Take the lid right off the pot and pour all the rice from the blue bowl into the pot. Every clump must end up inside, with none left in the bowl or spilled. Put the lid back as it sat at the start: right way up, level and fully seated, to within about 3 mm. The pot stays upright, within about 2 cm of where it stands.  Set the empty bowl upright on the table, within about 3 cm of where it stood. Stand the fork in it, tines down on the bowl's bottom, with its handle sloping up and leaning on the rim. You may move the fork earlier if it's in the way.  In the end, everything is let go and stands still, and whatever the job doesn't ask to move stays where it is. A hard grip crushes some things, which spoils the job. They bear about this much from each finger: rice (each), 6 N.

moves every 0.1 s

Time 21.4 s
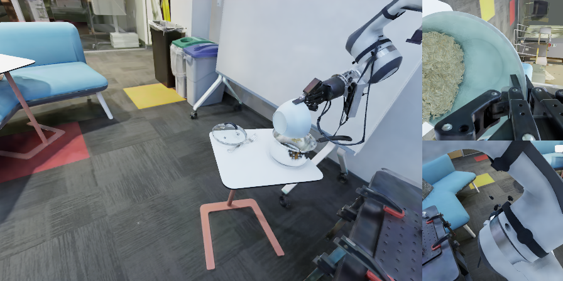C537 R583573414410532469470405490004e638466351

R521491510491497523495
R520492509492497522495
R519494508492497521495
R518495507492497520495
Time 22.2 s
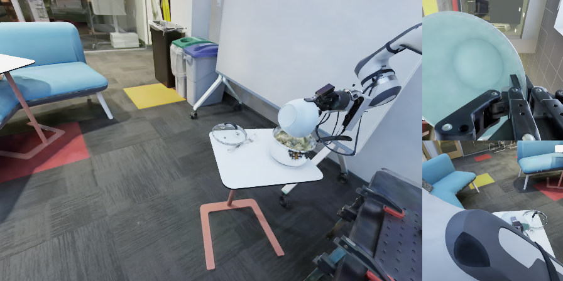C537 R594573419405496468504400499004e652490359

R511497502493496511495
R510497501493496509495
R508496500494496508495
R507495499495496506495
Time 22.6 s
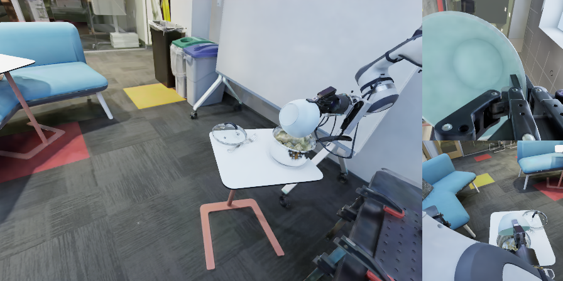C537 R597573420406488468512401502004e655497360

R505495498495496505495
R504494497495496503495
R502494496495496502495
R502494496496496502495
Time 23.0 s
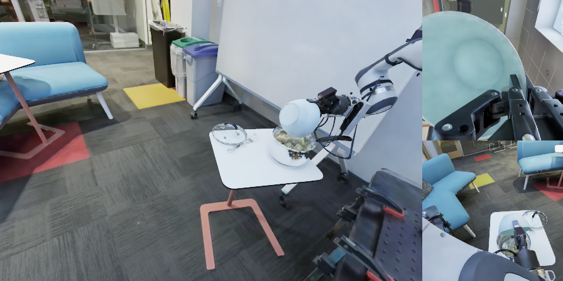C537 R597573421406486468514401502004e655500360

R502493495496496502495
R502494495496496502495
R502496495496497501495
R501498497497498500495
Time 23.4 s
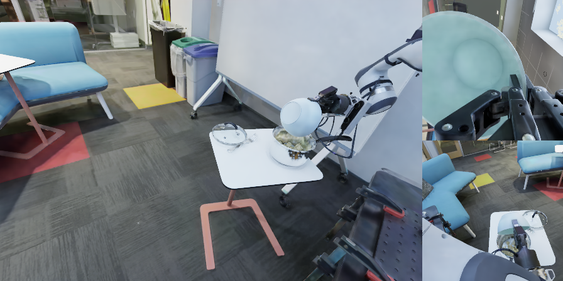C537 R598572420407483466516401505004e655501360

R501500498
hold
hold
hold
